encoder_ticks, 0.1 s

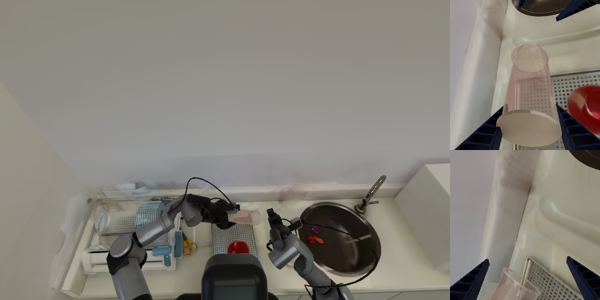R joints -27 -41 12 -141 -18 98 25, 448 -227 148, 78 -9 -62, -62 -30 -73, 99. L joints -76 52 -51 -98 88 55 122, 458 -41 173, 24 -69 -69, -96 -5 -28, 61. Camera -86 -21 1191, 69 1 -72, -2 -100 -3
1745,1580,2180,446,1842,3157,2334,99,1187,2636,1464,936,3047,2678,3440,61

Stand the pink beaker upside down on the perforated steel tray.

1748,1550,2168,458,1805,3140,2336,100,1154,2634,1458,965,3071,2730,3470,54
